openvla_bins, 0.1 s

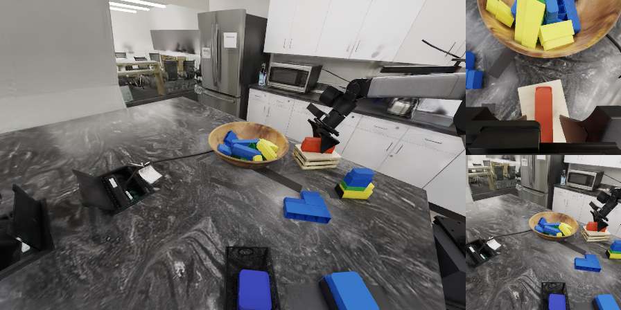R 374 -37 670, -46 72 52, 7 -56 83, 72. Camera 427, 4 -81 -58

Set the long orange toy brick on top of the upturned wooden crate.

131 123 123 127 128 127 255
